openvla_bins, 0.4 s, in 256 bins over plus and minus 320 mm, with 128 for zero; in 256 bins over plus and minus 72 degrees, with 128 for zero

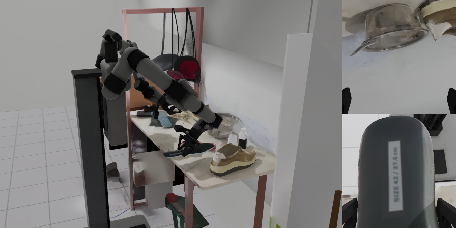R 54 186 1721, -58 81 11, -31 -34 89, 71. L 31 -36 1937, 74 35 57, -35 -52 78, 89. Camera 837, 0 -94 -34

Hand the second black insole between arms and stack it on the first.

128 128 128 128 128 128 185 128 128 128 128 128 128 254
